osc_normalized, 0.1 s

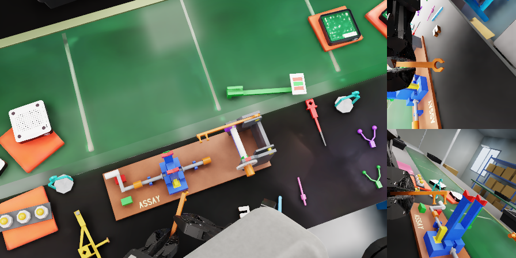R 242 45 122, 68 70 -22, 25 -50 -83, 5. L 214 72 103, 42 -62 -66, 68 70 -23, 9. Camera 153 38 1142, 28 -9 -96, -32 -95 0

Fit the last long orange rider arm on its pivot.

[0.004, -0.001, 0.004, 0.000, 0.000, 0.000, 1.00, 0.002, 0.001, 0.001, -0.001, 0.011, 0.003, 0.52]
